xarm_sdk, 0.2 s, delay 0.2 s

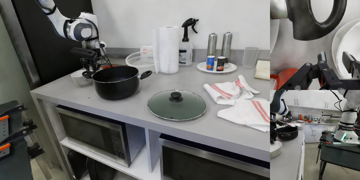R 585 262 68, -11 19 -98, -57 80 22, 36. Camera 265 -673 385, 50 75 -43, 80 -59 -10
arm.set_servo_cartesian([584.9, 261.7, 68.1, 167.4, 1.0, -144.8])
arm.set_gripper_position(343)

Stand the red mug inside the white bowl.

arm.set_servo_cartesian([638.8, 270.3, 144.4, 175.5, 0.1, -144.3])
arm.set_gripper_position(342)
